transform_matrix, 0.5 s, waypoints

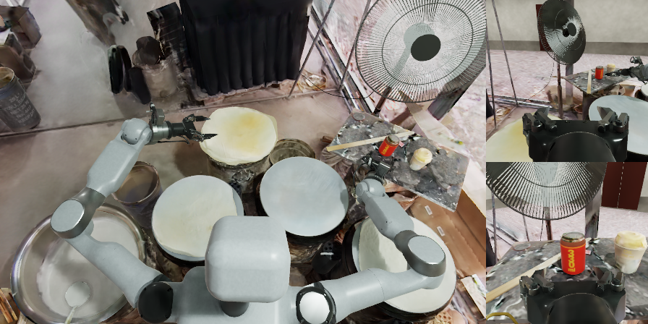R 677 -628 885, 82 -45 -35, -49 -87 -2, 86. L 649 126 1095, 40 -85 -34, -90 -43 0, 87. Camera -127 -36 2014, 55 3 -83, 4 -100 -1
right matrix: 0.296 -0.492 0.819 0.677 -0.193 -0.870 -0.453 -0.628 0.935 -0.024 -0.353 0.885; gripper: 0.086
left matrix: 0.143 -0.904 0.402 0.649 -0.310 -0.427 -0.850 0.126 0.940 -0.003 -0.341 1.095; gripper: 0.087

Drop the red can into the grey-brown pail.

right matrix: 0.301 -0.463 0.834 0.670 -0.157 -0.886 -0.436 -0.643 0.941 0.001 -0.339 0.885
left matrix: 0.144 -0.904 0.402 0.650 -0.310 -0.427 -0.850 0.127 0.940 -0.002 -0.342 1.095; gripper: 0.088
